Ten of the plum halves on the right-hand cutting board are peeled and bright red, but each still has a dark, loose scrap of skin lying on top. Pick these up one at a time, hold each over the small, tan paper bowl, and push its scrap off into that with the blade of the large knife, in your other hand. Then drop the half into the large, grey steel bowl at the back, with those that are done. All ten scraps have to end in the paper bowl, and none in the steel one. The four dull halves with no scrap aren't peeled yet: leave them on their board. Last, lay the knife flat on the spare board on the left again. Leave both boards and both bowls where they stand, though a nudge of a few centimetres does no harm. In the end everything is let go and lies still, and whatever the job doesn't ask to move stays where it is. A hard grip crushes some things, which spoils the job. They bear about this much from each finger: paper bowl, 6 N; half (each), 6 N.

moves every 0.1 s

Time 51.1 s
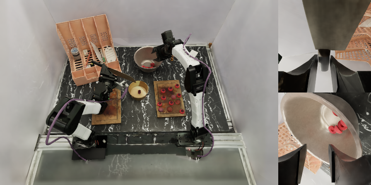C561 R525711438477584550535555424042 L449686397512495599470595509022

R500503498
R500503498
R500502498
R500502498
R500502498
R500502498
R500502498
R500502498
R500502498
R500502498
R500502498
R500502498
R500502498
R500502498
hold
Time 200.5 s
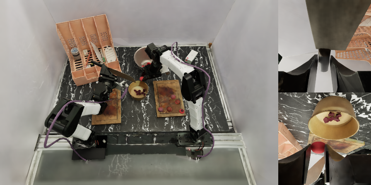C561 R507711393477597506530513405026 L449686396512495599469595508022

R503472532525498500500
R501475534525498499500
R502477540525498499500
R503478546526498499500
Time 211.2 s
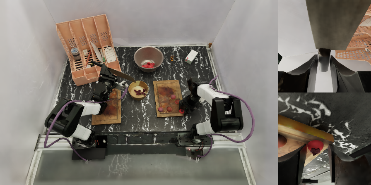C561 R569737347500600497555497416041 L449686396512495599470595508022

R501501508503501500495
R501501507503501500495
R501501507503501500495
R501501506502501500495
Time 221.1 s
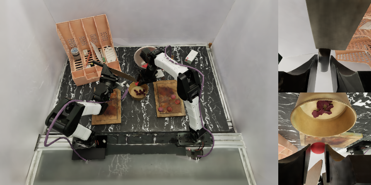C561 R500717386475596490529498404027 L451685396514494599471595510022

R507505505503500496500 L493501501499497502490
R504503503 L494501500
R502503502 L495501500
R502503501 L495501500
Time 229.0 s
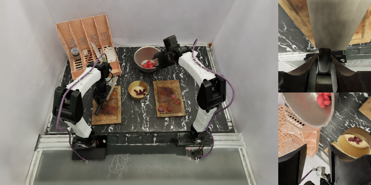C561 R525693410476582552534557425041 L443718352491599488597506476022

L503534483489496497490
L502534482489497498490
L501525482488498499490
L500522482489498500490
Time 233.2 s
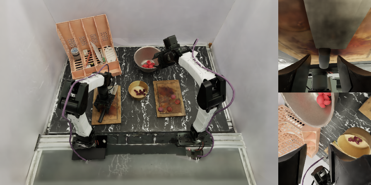C561 R525693410476582552534557425041 L443736347494597478598501480049

L500500502
L500500502
L500500502
L500493502
L501485502
L501471502
L501456502
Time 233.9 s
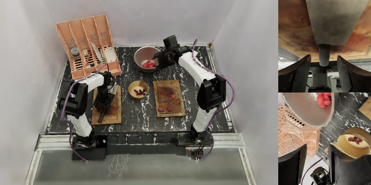C561 R525693410476582552534557425041 L444733347494598479598501480049

L501445502
L500439498
L498455494497500501500
L497473491496500502500
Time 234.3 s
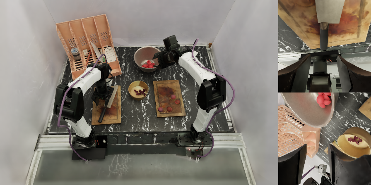C561 R525693410476582552534557425041 L444718350495598483598501480049

L497488489495500502500
L498493492496500501500
L499495496
L500495498
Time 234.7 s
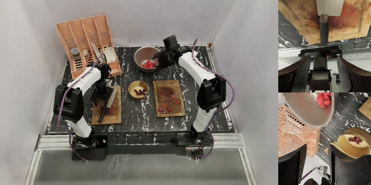C561 R525693410476582552534557425041 L444717347494598479598501480049

L500496500
L500497501
L501498502
hold
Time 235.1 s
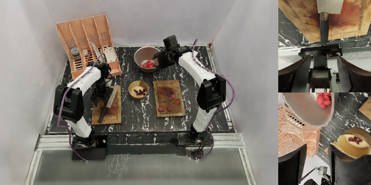C561 R525693410476582552534557425041 L444716347494598479598501480049

hold
hold
hold
hold
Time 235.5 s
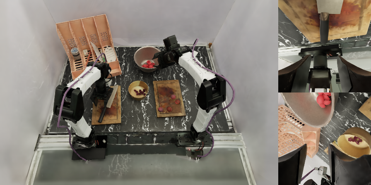C561 R525693410476582552534557425041 L444716347494598479598501480049

hold
hold
hold
hold
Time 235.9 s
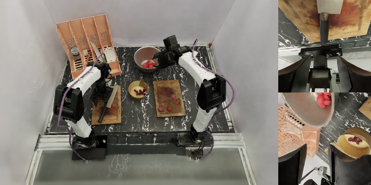C561 R525693410476582552534557425041 L444716347494598479598501480049

hold
hold
hold
hold
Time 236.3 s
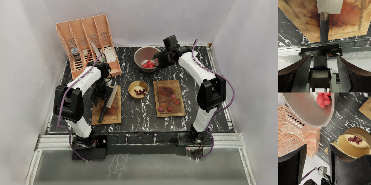C561 R525693410476582552534557425041 L444716347494598479598501480049

done
